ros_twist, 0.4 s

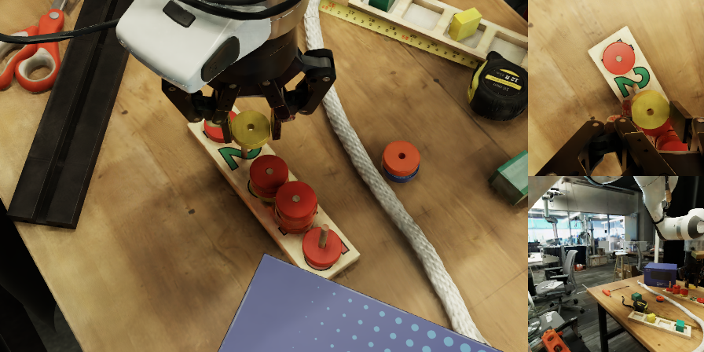R 713 -92 78, -3 -2 -100, -80 60 1, 36. Camera 911 149 571, -31 -35 -88, -75 66 0

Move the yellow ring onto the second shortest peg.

twist: {linear: {x: -0.004, y: -0.016, z: -0.027}, angular: {x: -0.01, y: 0.00, z: 0.00}}
gripper: {position: 0.000}
